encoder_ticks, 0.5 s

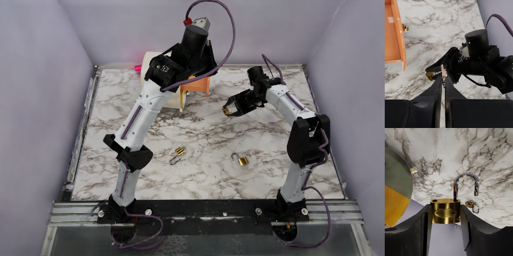R joints 13 110 91 -49 -19 76, 402 -119 125, 24 40 -88, -81 -41 -41, 37. L joints -40 119 155 -63 -5 -34, 392 -33 397, 73 -50 -46, -29 -84 45, 5. Camera -154 49 962, 49 -1 -87, -1 -100 0
2199,3303,3079,1487,1830,2918,37,1588,3406,3815,1329,1990,1663,5

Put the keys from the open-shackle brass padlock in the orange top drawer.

2242,3365,3056,1564,2224,2534,0,1678,3402,3750,1485,1932,1907,0
